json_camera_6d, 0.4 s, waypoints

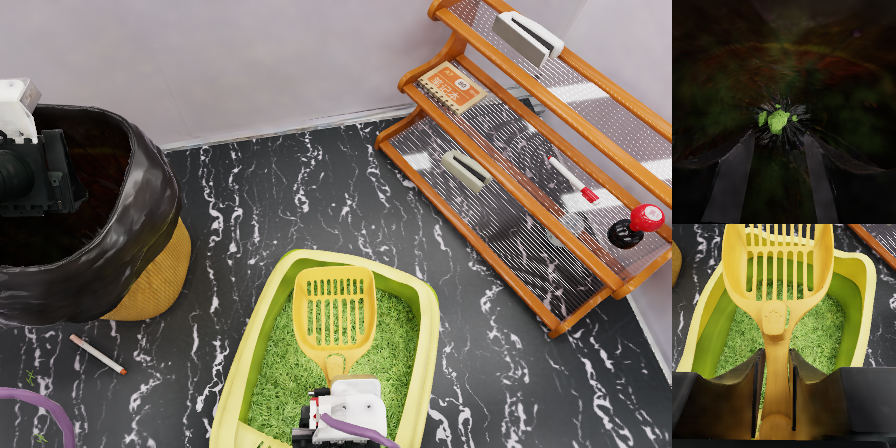R 2 199 500, -2 -65 76, 100 -2 1, 23. L -376 -47 590, 0 -27 96, 100 -2 0, 49. Camera 743, -1 -45 -89
{"right": {"position": [0.002, 0.199, 0.500], "rotation": [-0.011, -0.763, -0.646, 1.000, -0.023, 0.010], "gripper": 0.023}, "left": {"position": [-0.376, -0.047, 0.590], "rotation": [-0.021, -0.962, -0.272, 1.000, -0.021, -0.002], "gripper": 0.049}}

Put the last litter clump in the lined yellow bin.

{"right": {"position": [0.003, 0.199, 0.500], "rotation": [-0.013, -0.763, -0.646, 1.000, -0.024, 0.008], "gripper": 0.000}, "left": {"position": [-0.365, -0.085, 0.479], "rotation": [0.001, -0.869, -0.495, 1.000, 0.012, -0.019], "gripper": 0.050}}
